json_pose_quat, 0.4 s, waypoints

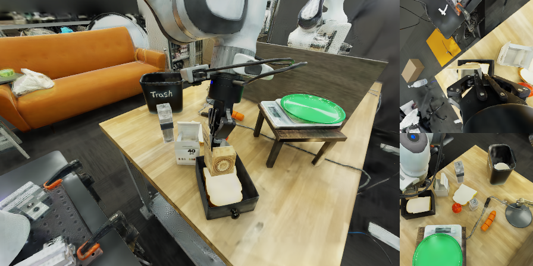R 448 -218 160, -37 -10 -93, 59 75 -31, 7. Camera 197 -385 445, 59 50 -63, 65 -76 1
{"arm": {"position": [0.448, -0.218, 0.160], "rotation": [0.157, -0.337, -0.921, 0.113], "gripper": 0.007}}

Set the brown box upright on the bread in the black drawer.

{"arm": {"position": [0.464, -0.233, 0.143], "rotation": [0.150, -0.345, -0.921, 0.105]}}
